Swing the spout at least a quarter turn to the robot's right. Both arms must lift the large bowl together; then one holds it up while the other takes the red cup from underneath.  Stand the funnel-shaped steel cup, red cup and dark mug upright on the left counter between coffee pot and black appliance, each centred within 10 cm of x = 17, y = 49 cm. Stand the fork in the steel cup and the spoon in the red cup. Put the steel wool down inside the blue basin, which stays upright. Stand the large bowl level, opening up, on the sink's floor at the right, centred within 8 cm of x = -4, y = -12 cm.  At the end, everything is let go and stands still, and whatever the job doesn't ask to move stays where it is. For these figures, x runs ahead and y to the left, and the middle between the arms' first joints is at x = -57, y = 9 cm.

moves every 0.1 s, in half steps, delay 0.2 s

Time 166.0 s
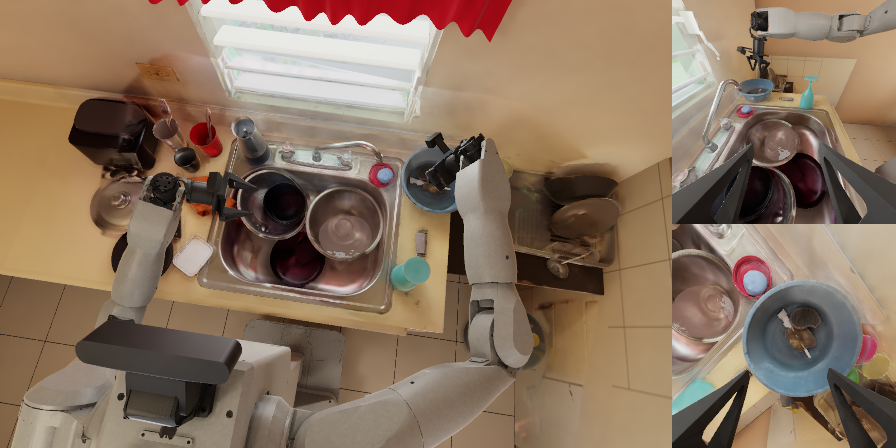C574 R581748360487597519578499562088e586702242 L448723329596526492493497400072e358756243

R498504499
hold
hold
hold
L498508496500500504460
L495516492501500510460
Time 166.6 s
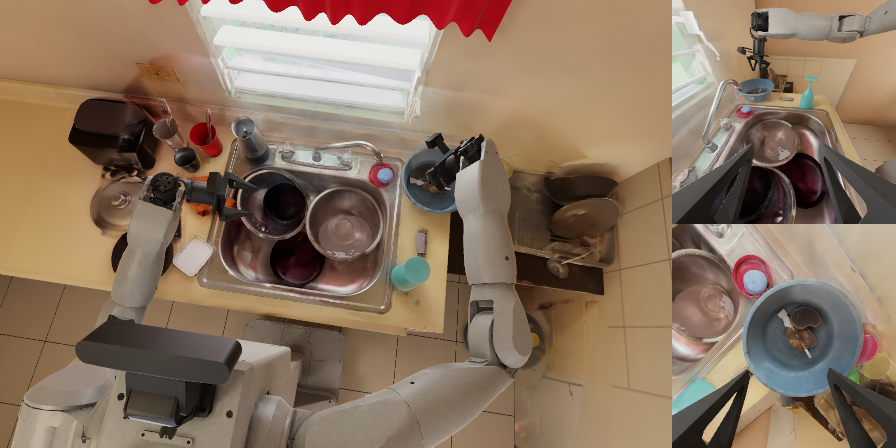C574 R580748360487597519578499562088e586703242 L448723329596526492493497400072e358756243

L490536482502500520460
L485550472502500527470
L480564464502500534486
L478570460503500537500
L482550472502500527500
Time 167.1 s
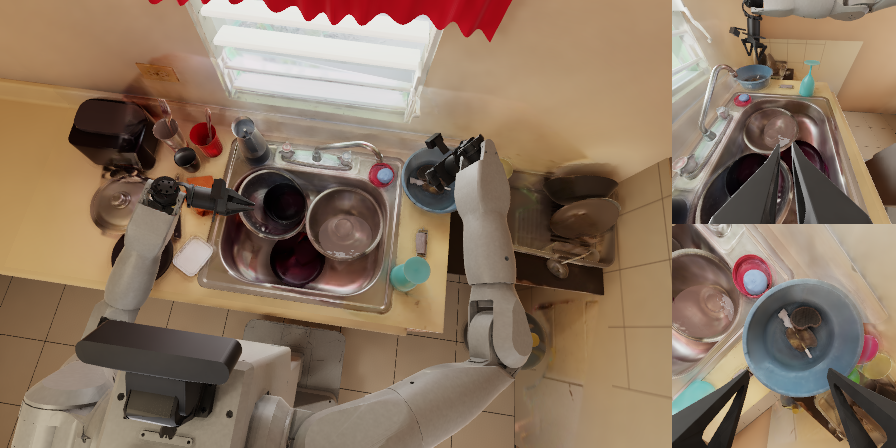C574 R580749360487597518578499562088e586703242 L446729326592540493493498400010e352753242

L482548472500500526500
L482558468502500532500
L486548470502502527500
L482546472503502525500
L480556471503500530500
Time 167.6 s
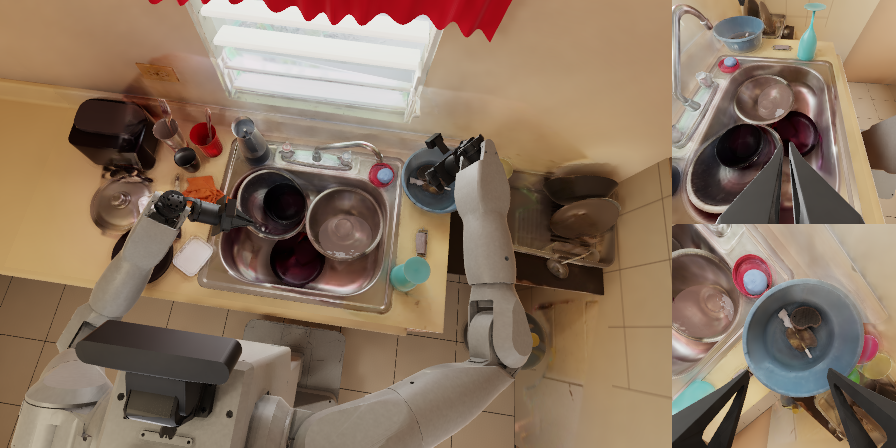C574 R580749360487597518578499562088e586703242 L443743318578562494493499400008e341749240

L485548472500500526500
L487548475501500522500
L487560480504500521500
L490562478502500520500
L492566479498500515500
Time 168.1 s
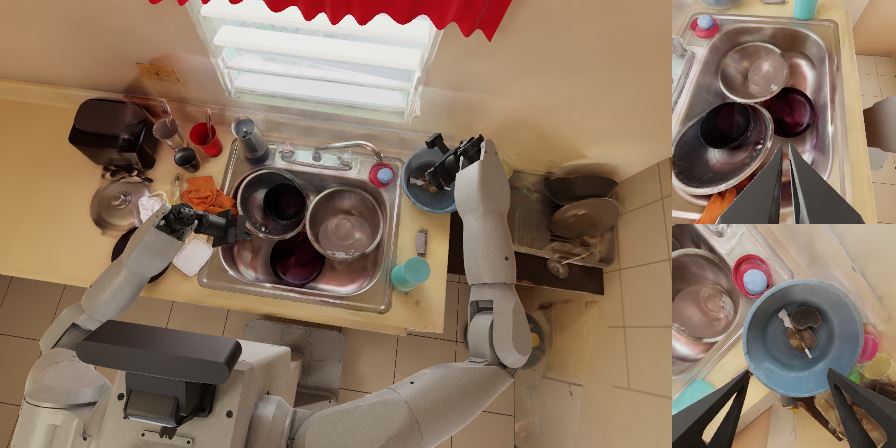C574 R580749360487597518578499562088e586703242 L439755312563577496493500400008e334745239

L493570484499500513500
L496578483499500513500
L497554486499500509500
L498552487500500507500e512514477
L497562489502500508500e517518476
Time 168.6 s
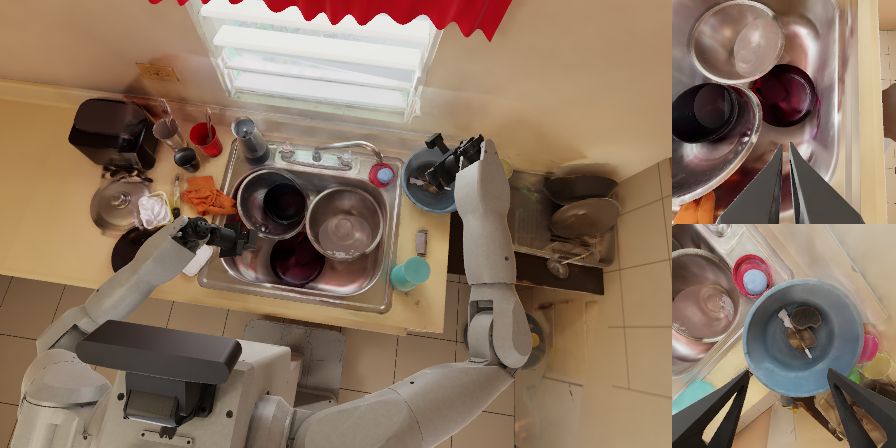C574 R580749360487597518578499562088e586703242 L438771308553585496493499400008e332744237

L502578485499498509500
L504562479496500507500
L502558485497500505500
L503564492499500506500
L501578494499498509500
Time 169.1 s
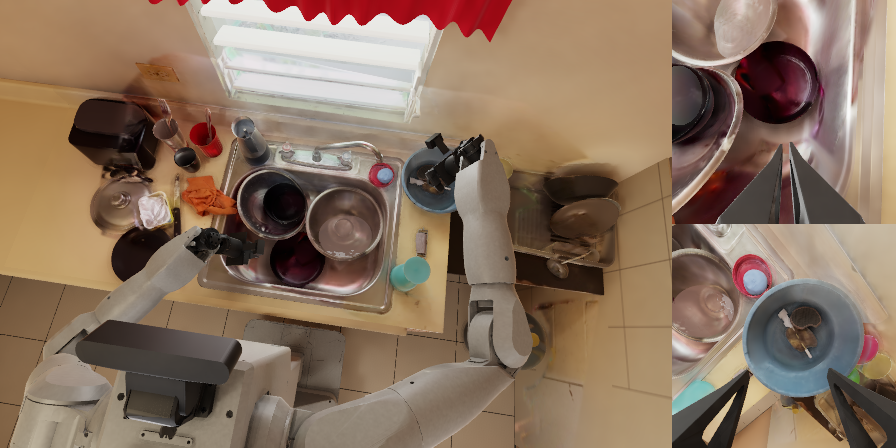C574 R580749360487597518578499562088e586703242 L438786305547588496493499400008e335747232

L504554486e523518479
L506550490e526520476
L508558498
L507570500499500502500
L503550495
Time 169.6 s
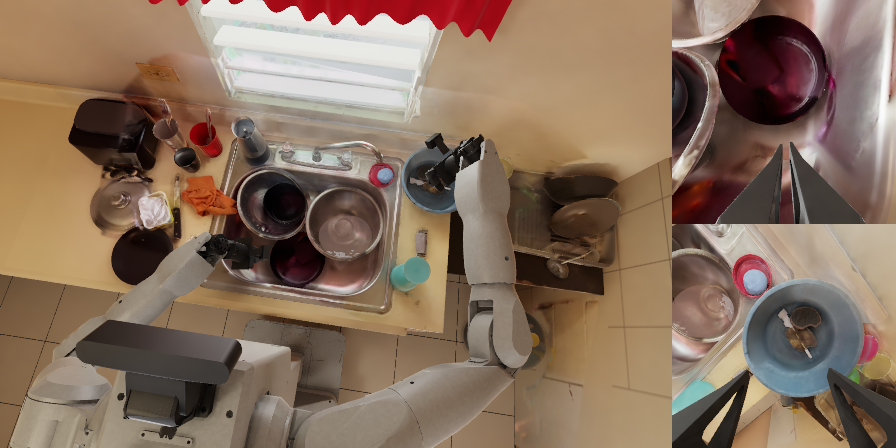C574 R580749360487597518578499562088e586703242 L438799304544590497493500400008e339750229

L506538494
L506532499
L504536500
L504530498
L504524498
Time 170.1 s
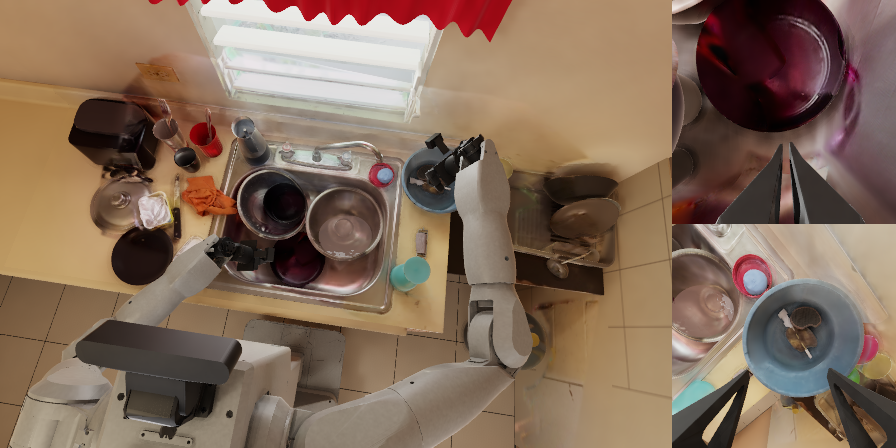C574 R580749360487597518578499562088e586703242 L439810305543590497493500400008e342752227

L504518498e515510491
L503518499e515510491
L505518496
L505520496
L502518497
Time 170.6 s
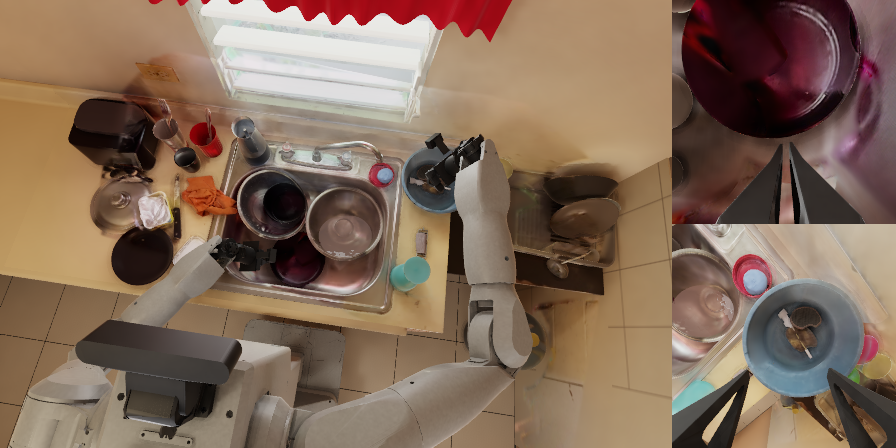C574 R580749360487597518578499562088e586703242 L440815305543590497493500400008e345754226

L501512498
L501506498
L502502497
hold
hold
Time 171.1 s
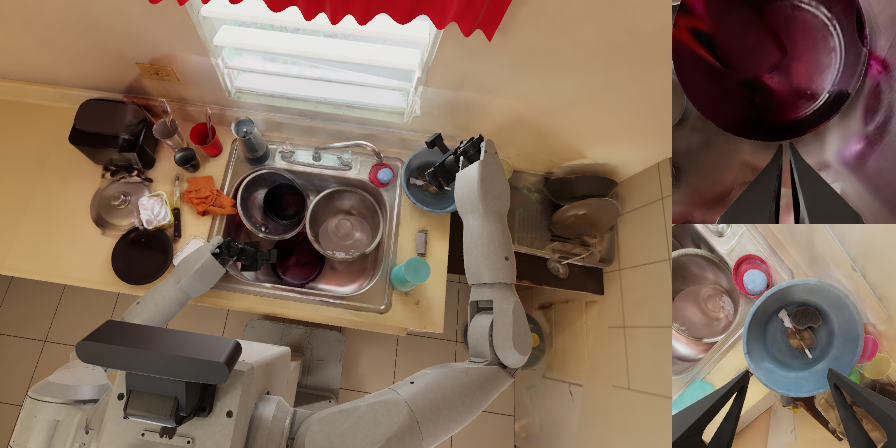C574 R580749360487597518578499562088e586703242 L440817305543590497493500400008e346755226

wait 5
L503500499
L507502500
L510502499
L513502498
L512502500
L510500504
L508498503
L506498501
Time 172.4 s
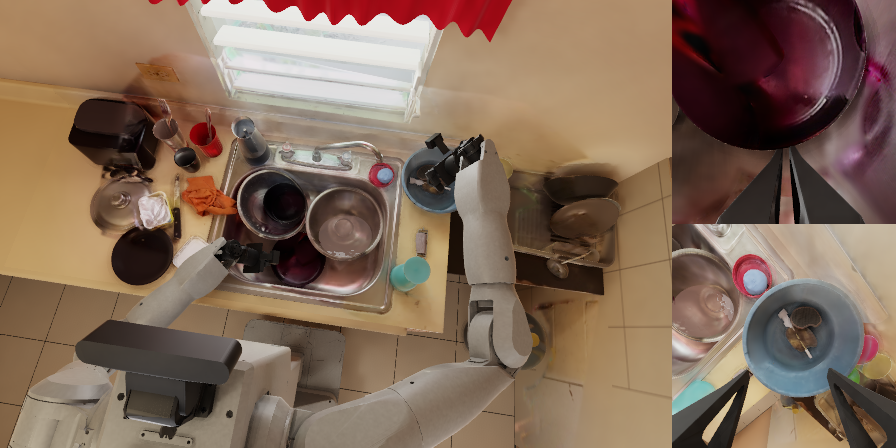C574 R580749360487597518578499562088e586703242 L442818304543590496493499400008e347755225

L505498503
L505498503
L506498501
L504498500
L504498500
L497494501
L493490500
L485472498
L479454496
L474426496
